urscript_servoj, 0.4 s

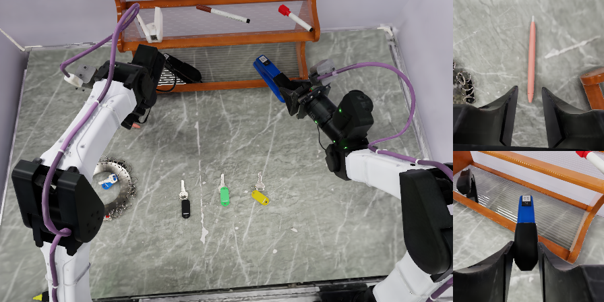R joints 7 117 53 57 -23 -6, 516 -181 114, 86 50 -10, 50 -86 5, 33. L joints -17 140 123 -69 -45 -83, 490 248 68, 26 66 -71, 92 -39 -1, 36. Camera 147 -5 748, 31 -1 -95, -7 -100 -1
servoj([0.1178, 2.0348, 0.9267, 0.9935, -0.4037, -0.0975]) # right
rq_move(160) # right
servoj([-0.3021, 2.4390, 2.1404, -1.2039, -0.7895, -1.4450]) # left
rq_move(153) # left

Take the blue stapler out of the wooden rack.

servoj([0.2802, 1.8921, 0.7965, 0.9260, -0.3580, -0.0985]) # right
rq_move(255) # right
